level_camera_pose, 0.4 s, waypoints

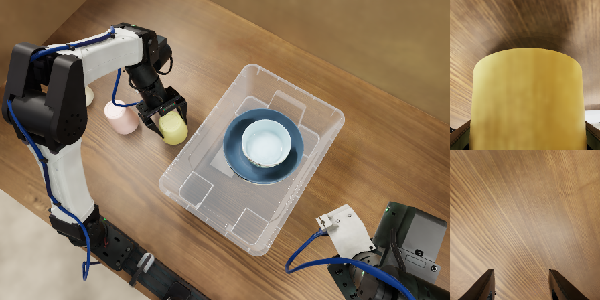R 224 552 -26, 23 97 11, 87 -25 43, 40. L -152 698 298, 28 85 -45, 82 4 57, 68. Camera 755, -2 95 32, 100 2 0
R556638243523597511587475543040 L462674325528585455582504557068

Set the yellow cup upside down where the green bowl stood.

L464679325534581452579503561027
